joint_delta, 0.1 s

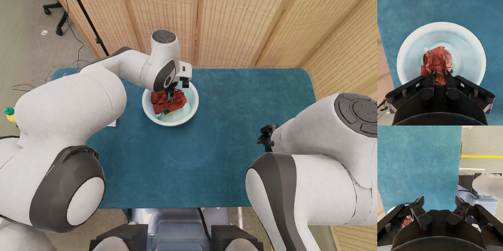R joints 1 -41 0 -153 0 112 45, 333 -249 313, 2 0 -100, -100 -1 -2, 85. L joints -5 36 -15 -94 11 127 20, 646 48 109, -3 1 -100, -100 -2 3, 20. Camera 228 -27 850, 35 -1 -94, 2 -100 2

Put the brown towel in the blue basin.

L505484496470497531499541
